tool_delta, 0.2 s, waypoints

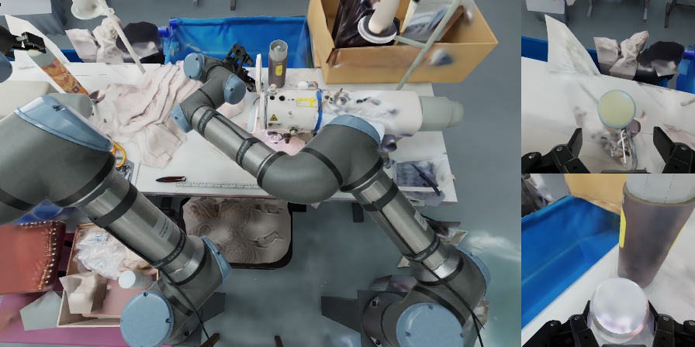R -29 874 730, 55 71 44, 61 1 -79, 66. L -694 653 650, -11 87 48, 98 0 22, 87. Camera 911, -1 93 37, 100 1 0

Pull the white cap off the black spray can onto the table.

R499501501500500500460 L499498502500500500501
